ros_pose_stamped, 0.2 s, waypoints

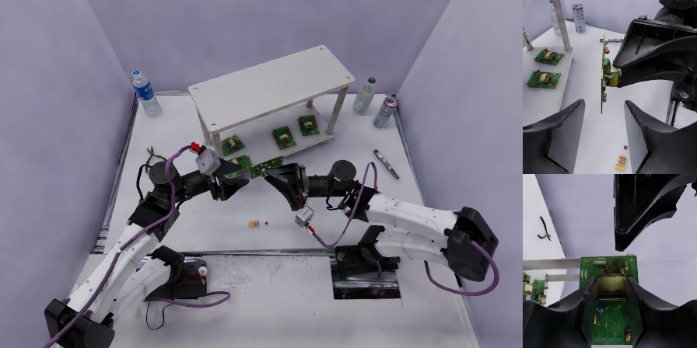R 173 -1 278, 6 100 2, 1 -2 100, 28. L 175 74 298, 32 -95 0, -95 -32 1, 40. Camera -204 70 941, 50 -7 -86, -10 -99 1
right_pose: {position: {x: 0.1730, y: -0.0010, z: 0.2779}, orientation: {x: 0.024, y: 0.701, z: 0.713, w: 0.016}}
right_gripper: {position: 0.0276}
left_pose: {position: {x: 0.1746, y: 0.0736, z: 0.2983}, orientation: {x: 0.577, y: -0.411, z: 0.571, w: 0.414}}
left_gripper: {position: 0.0397}

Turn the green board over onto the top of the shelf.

right_pose: {position: {x: 0.1730, y: -0.0011, z: 0.2780}, orientation: {x: 0.024, y: 0.701, z: 0.713, w: 0.016}}
right_gripper: {position: 0.0115}
left_pose: {position: {x: 0.1873, y: 0.0519, z: 0.3022}, orientation: {x: 0.574, y: -0.404, z: 0.586, w: 0.406}}
left_gripper: {position: 0.0401}
